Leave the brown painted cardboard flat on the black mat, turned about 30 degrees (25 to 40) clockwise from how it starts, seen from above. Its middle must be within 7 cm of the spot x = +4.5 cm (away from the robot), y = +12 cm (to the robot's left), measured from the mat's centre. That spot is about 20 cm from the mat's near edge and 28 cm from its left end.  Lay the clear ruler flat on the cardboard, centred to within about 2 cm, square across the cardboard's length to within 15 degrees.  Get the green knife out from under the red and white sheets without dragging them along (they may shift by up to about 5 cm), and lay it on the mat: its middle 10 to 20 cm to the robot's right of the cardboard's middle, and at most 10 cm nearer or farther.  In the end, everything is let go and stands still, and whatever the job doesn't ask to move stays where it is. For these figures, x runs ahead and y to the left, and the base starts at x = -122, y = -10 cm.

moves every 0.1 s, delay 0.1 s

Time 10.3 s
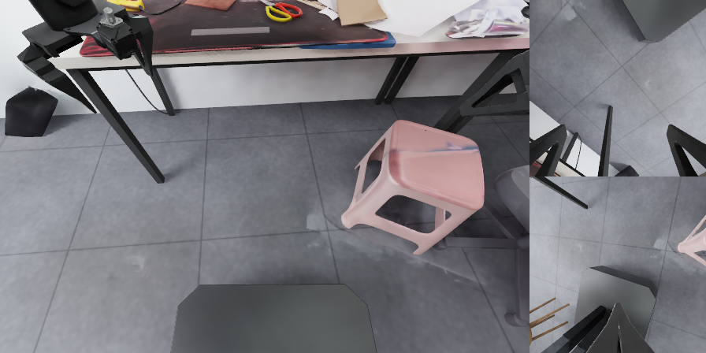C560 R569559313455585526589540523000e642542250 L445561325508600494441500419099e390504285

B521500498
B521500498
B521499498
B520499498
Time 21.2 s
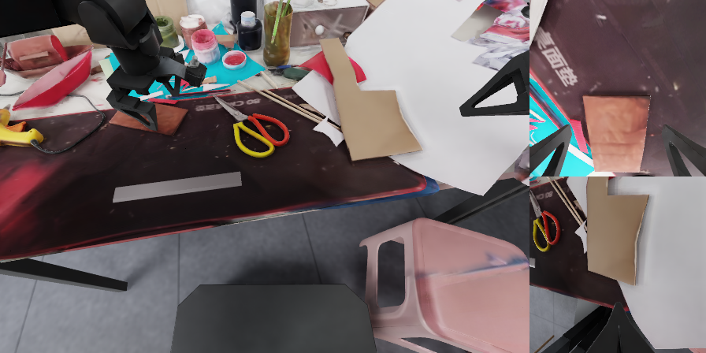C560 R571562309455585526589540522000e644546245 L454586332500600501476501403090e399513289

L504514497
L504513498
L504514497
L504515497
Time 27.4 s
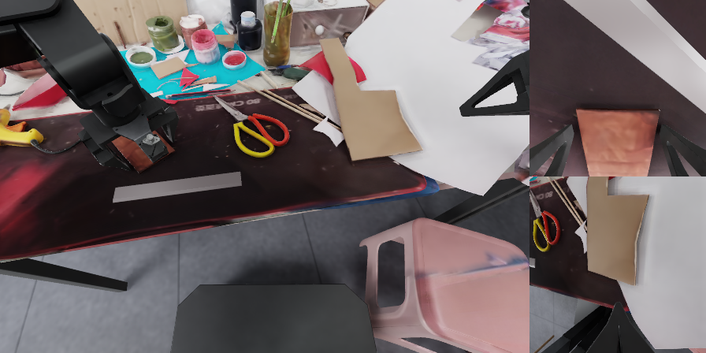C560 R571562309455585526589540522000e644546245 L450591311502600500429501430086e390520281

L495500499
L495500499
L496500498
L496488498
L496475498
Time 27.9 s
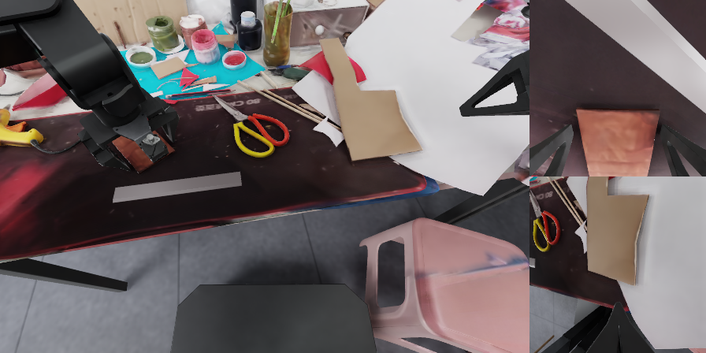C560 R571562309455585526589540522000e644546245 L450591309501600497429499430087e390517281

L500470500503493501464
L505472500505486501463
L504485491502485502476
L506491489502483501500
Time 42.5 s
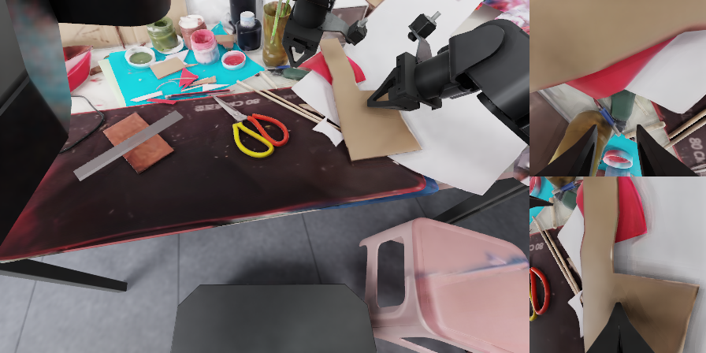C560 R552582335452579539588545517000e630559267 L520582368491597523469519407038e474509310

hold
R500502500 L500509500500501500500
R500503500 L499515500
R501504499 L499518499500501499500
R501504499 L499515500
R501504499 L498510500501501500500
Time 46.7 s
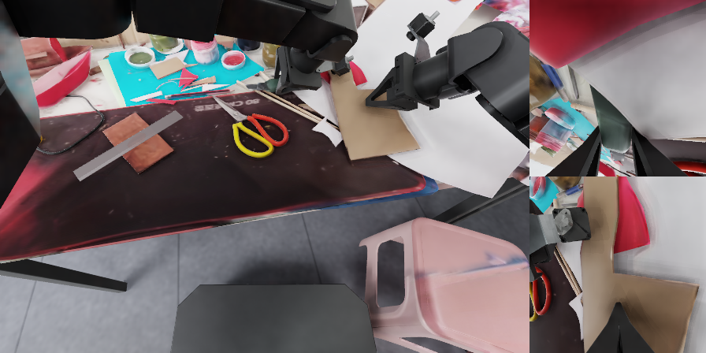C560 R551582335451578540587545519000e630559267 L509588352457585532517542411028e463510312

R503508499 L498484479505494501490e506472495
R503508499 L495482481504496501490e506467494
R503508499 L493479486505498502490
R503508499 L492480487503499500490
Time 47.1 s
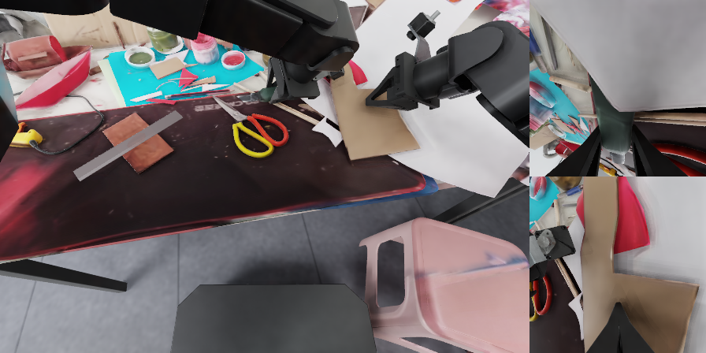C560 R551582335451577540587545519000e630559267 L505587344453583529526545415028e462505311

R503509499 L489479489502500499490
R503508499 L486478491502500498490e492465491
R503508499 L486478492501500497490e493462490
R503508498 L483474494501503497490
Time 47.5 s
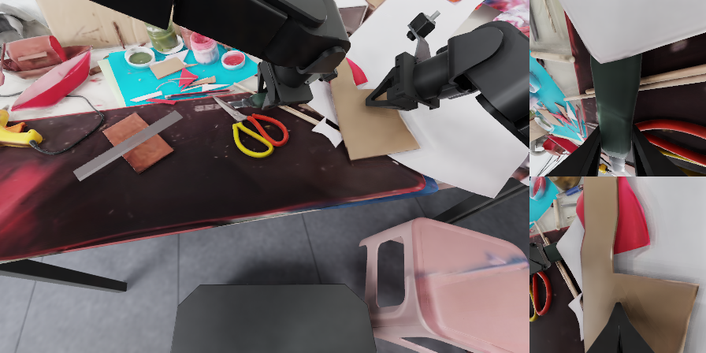C560 R551582335451578540587545519000e629559267 L499584339454585527528543414028e456500310

R503507499 L484479492498503492490
R503506499 L484480493497502492490
R503506499 L489481494498502494490e479478490
R503506498 L494484494498503495490e487480491
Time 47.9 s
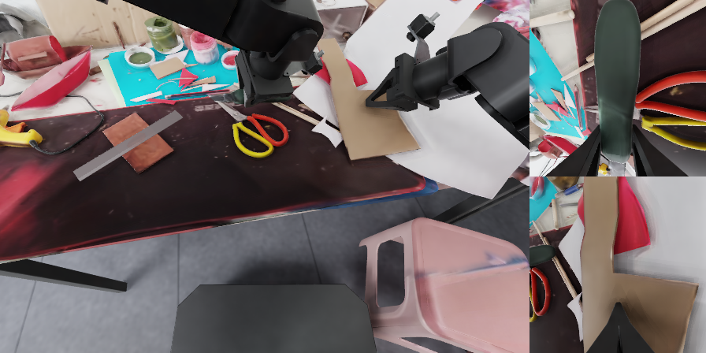C560 R551583335451578540587545519000e629559267 L493581335465591522531534411028e447494307

R503506499 L493484496499503497490
R503506499 L492488498499501496490
R503506499 L494489498499501496490
R502506498 L497487498500502496490
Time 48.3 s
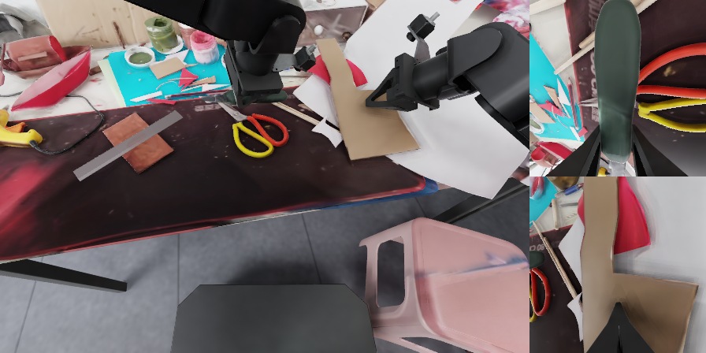C560 R551583335451578540587545519000e629559267 L490579333469593519530529409028e442491305

R503506499 L497487498500502497490
R503506499 L496486499500501497490
R503506499 L499488500
R503506499 L501488502
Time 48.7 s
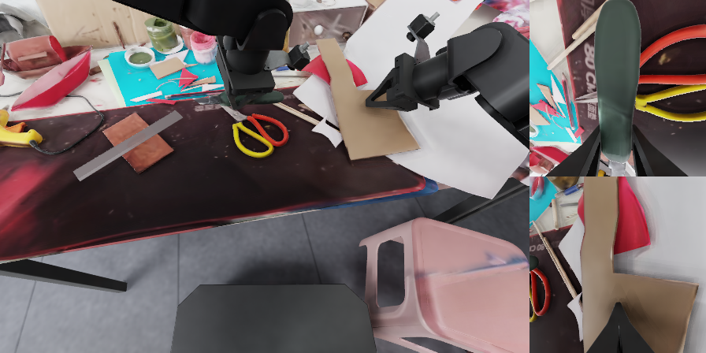C560 R551583335451578540587545519000e629559267 L487579332472594517530526408028e438491304

R503506499 L504489502
R503506499 L504489502
R502506498 L504489502
R503506499 L504489502
R503506499 L503492502
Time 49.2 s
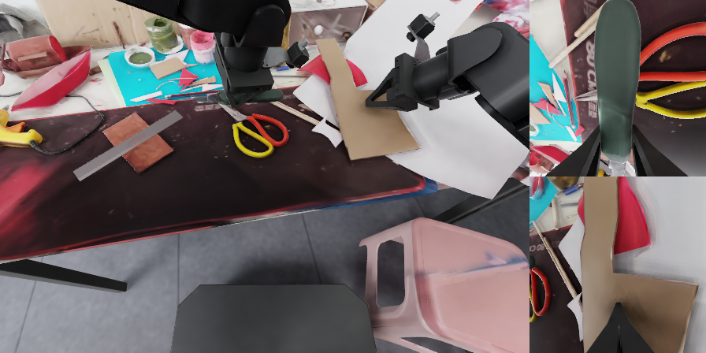C560 R551583335451578540587545519000e629559267 L488577333473594519530527409028e437490304

R503506498 L502497500
R503506499
R503506499
R503506499
R503506499
R503506499
R503506498
R503501499 L496501495499508498490
R503495499 L491502490497516496490
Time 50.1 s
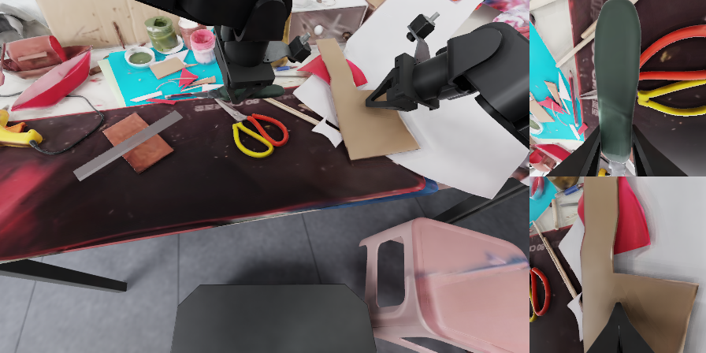C560 R551583335451578540587545518000e629559267 L489576332475595520525526407028e435489303

R503490499 L484502488497517495490
R502484500 L482503490497515495490
R500479501 L484504488496516496490e466512491
R499476501503499500500 L485504488497517496490e465516491
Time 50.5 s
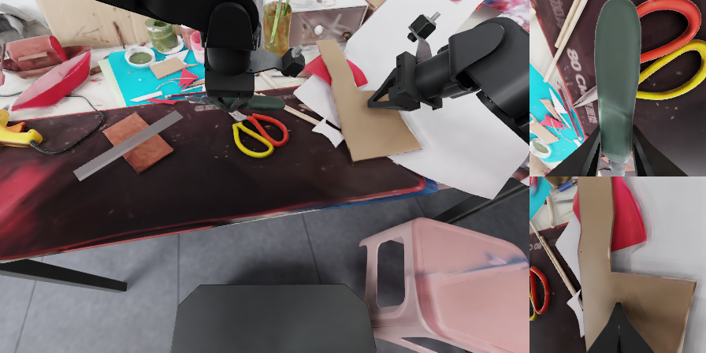C560 R552582334453581536588545514000e630558267 L485576327487597521500521402028e426489299

R505467495504499501500 L487507487495516493490
R510459488505498501500 L487511484494516495490
R519460481506499500500 L488509488496514496490
R523464478507500500500 L489509489496512496490e476519493
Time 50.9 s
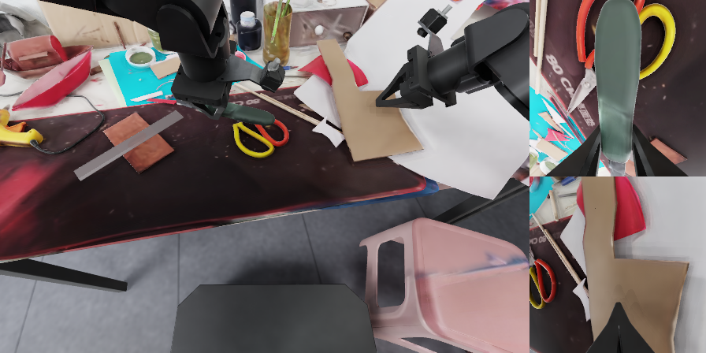C560 R556576330453581535588545514000e633554264 L481577322499598518477517404028e415493296

R523472473506499500500 L490508490496510496490e478521494
R522478470504499500500 L491511489496510496490
R522478471504499500500 L490508491497511497490
R521476474506499500500 L492508490496510497490
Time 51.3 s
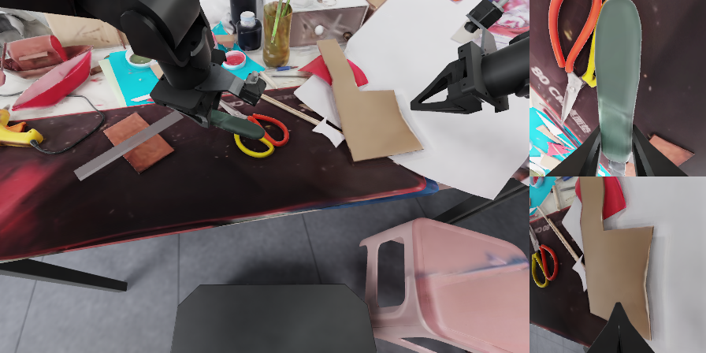C560 R565571319452581535588546514000e640549253 L478577319507599514461515409028e409496293

R514481483505499500500 L493508494497505498490
R504485492504499499500 L491512492497507497490
R497487499504498500500 L489516490496513496490
R496487499505498500500 L490515491496507497490
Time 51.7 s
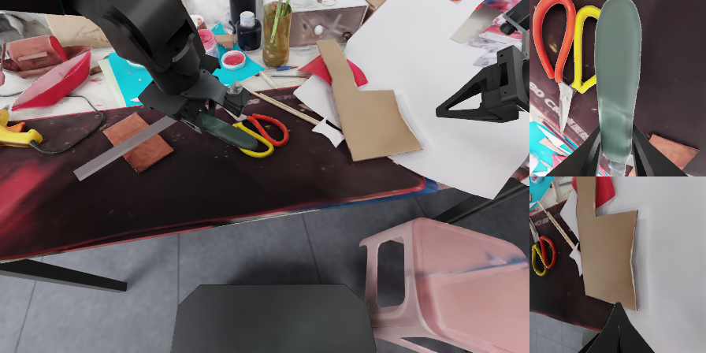C560 R569569315453581536588545513000e644545246 L476579315513599509447515417028e406498291

R497487500505499500500 L494516496498501499490
R497487499504498500500 L497516498499501499490
R498490500503499500500 L496519496
R500492502 L495514497
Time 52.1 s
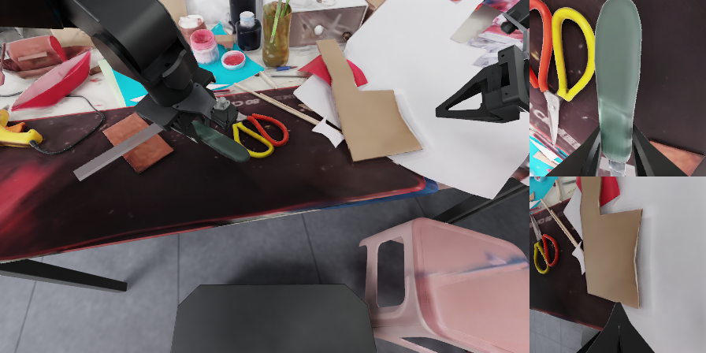C560 R568568315453580537588545516000e644545246 L475583314515599508445515418028e404502291

R499495501 L496512498
R500497500 L497513499
L497515498
L497515498
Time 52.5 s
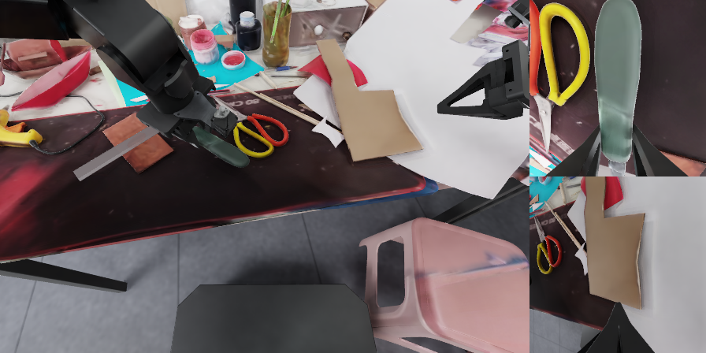C560 R568567315452579538588545517000e644545246 L475586314515599508445515418028e403504291

L497514499
L497513498
L497510499e497512500
L497508500
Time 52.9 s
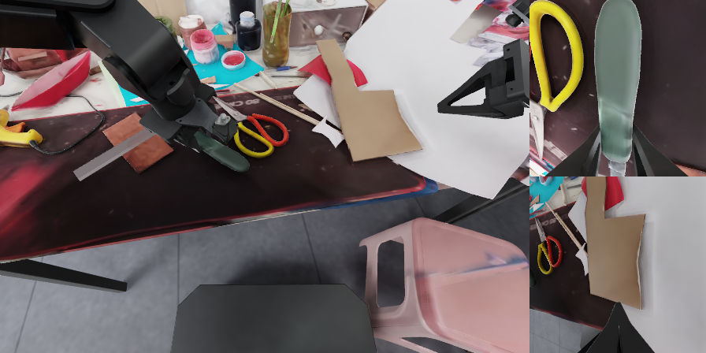C560 R568567315452579538588545517000e644545246 L475588314515599507444515418028e403506292

L497507500
L495507500
L495506500
L496505500
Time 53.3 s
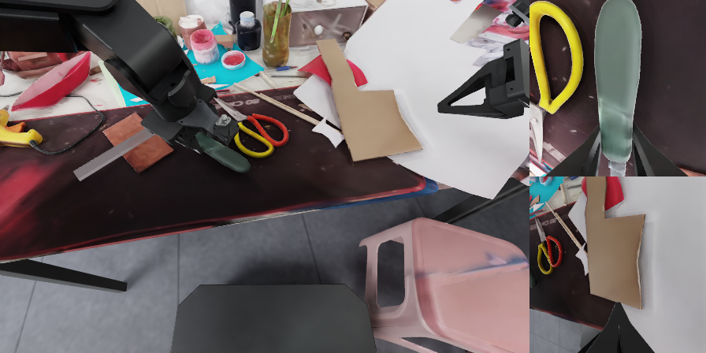C560 R568567315452579538588545517000e644545246 L474589314516599507445514418028e403507292

L498503500
hold
hold
hold
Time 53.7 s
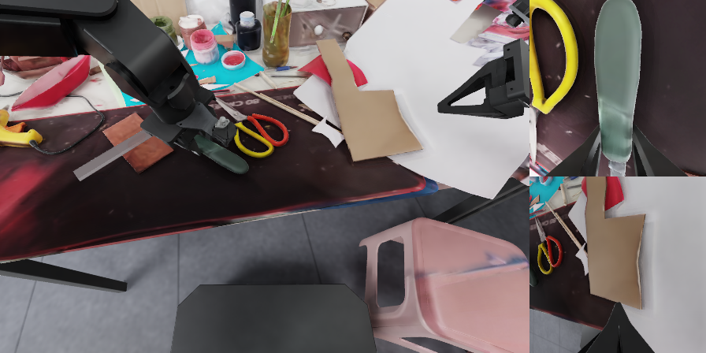C560 R568567315452579538588545517000e644545246 L474589314515599507445514417028e403508291

hold
L500500500499501500515
L500500500499501500515
L501500501500500500512
hold
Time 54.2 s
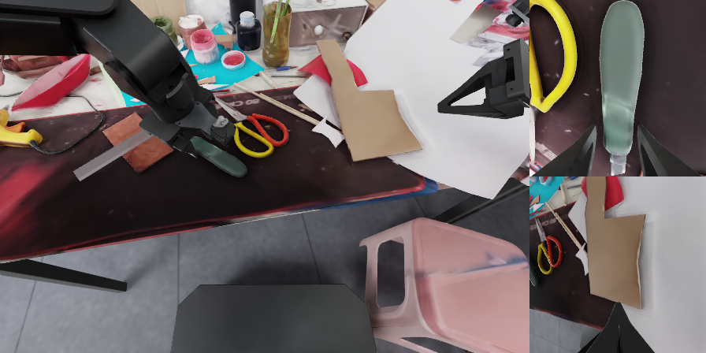C560 R568567315452579538588545517000e644545246 L474589314515599506445513417041e403508291

hold
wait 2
L501488499
L501476499
L499464500
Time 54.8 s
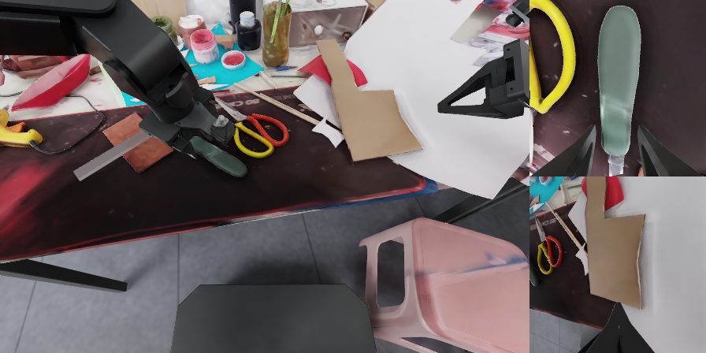C560 R568567315452579538588545517000e644545246 L474587313515599504446511417041e402506291

L498460498503501500500
L492463480
L485464465
L481465455
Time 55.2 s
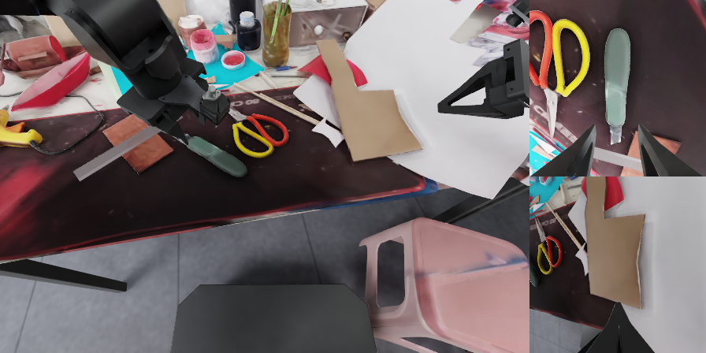C560 R568567315452579538588545516000e644545246 L472573307515599505446513417041e399497285

L482465454
L490478471e483491476
L496491489e492499490
L501498498
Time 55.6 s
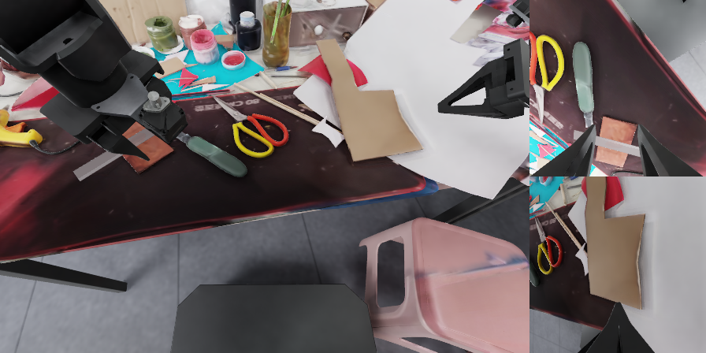C560 R568567315452579538588545517000e644545246 L467564295515599507445514418041e392492275

L500500498
hold
hold
hold
hold
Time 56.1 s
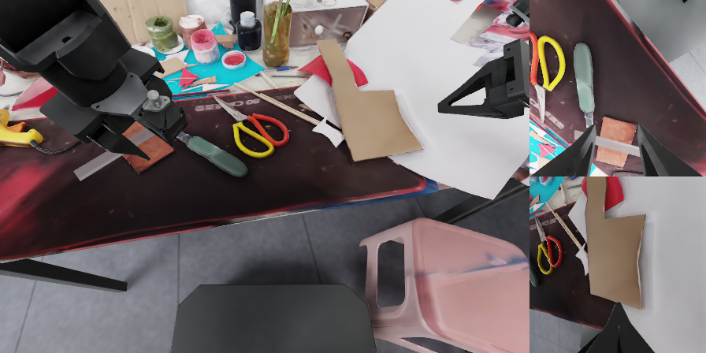C560 R568567315452579538588545517000e644545246 L467564295515599506445514418041e392492275

hold
hold
hold
hold
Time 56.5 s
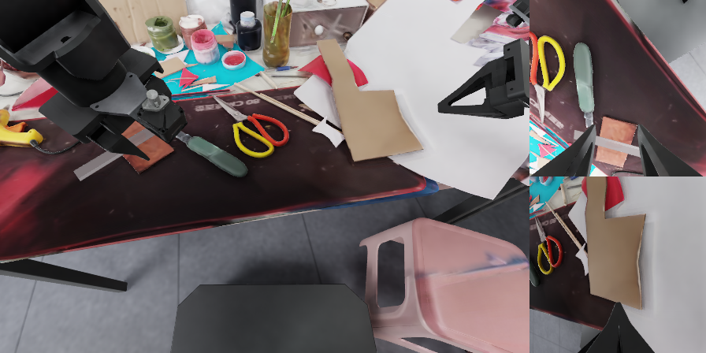C560 R568567315452579538588545517000e644545246 L467564295515599506445514418041e391492275

hold
hold
hold
hold
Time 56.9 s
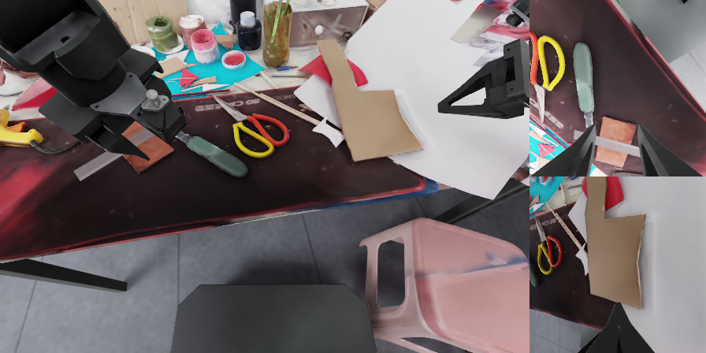C560 R568567315452579538588545517000e644545246 L467564295515599506445514418041e391492275

done
